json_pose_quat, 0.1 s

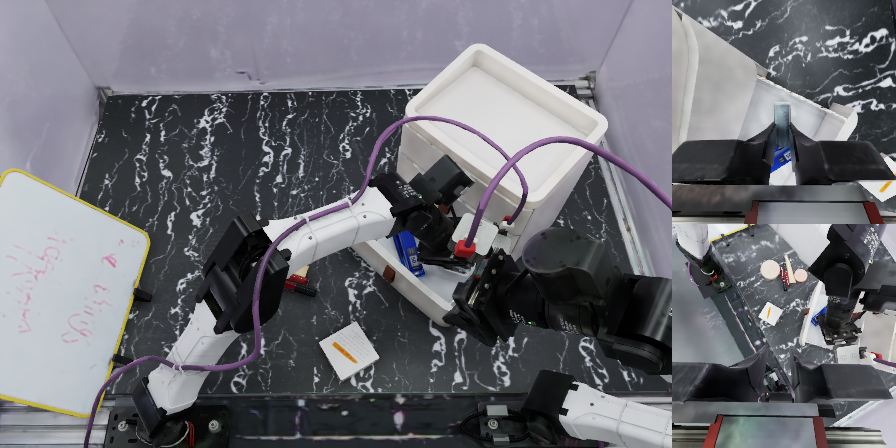R 100 -137 275, 41 70 -58, 86 -50 0, 35. L 265 -182 77, -10 -62 -78, -92 35 -16, 20. Camera -180 0 950, 51 2 -86, 0 -100 -3
{"right": {"position": [0.100, -0.137, 0.275], "rotation": [0.226, -0.771, -0.444, -0.396], "gripper": 0.035}, "left": {"position": [0.265, -0.182, 0.077], "rotation": [0.226, 0.514, -0.790, 0.247], "gripper": 0.020}}

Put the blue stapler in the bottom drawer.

{"left": {"position": [0.264, -0.185, 0.048], "rotation": [0.225, 0.522, -0.787, 0.240], "gripper": 0.000}}
